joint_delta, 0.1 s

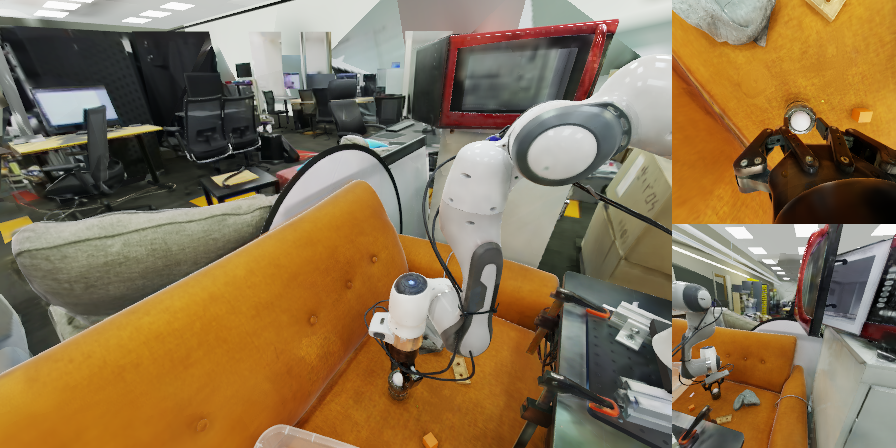R joints 8 72 3 -106 -39 176 -14, 478 146 131, 0 0 -100, -87 49 0, 52. Camera 318 593 884, 55 -67 -49, -79 -61 -4

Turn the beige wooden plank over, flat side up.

R499495500493500503500501
